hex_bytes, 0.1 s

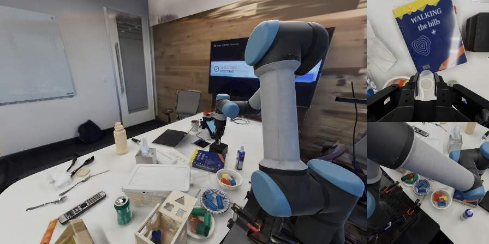R 235 457 870, 0 100 1, 64 0 77, 22. Camera 684, 0 36 93, 100 -1 0

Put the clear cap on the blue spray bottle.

73F8E37E78007FF889FFF
